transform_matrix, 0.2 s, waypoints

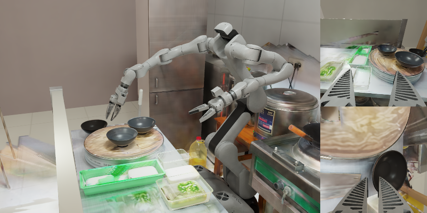R 744 -216 111, 45 -3 -89, 89 -6 45, 28. L 335 262 242, 92 0 -39, 0 -100 -1, 119. Camera 1097 1663 880, -34 -88 -34, -93 36 0
right matrix: 0.067 0.889 0.453 0.744 0.998 -0.058 -0.034 -0.216 -0.004 0.455 -0.891 0.111; gripper: 0.028
left matrix: 0.386 0.003 0.923 0.335 -0.005 -1.000 0.005 0.262 0.923 -0.006 -0.386 0.242; gripper: 0.119

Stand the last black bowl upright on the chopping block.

right matrix: 0.070 0.889 0.453 0.754 0.998 -0.061 -0.036 -0.216 -0.005 0.454 -0.891 0.089; gripper: 0.030
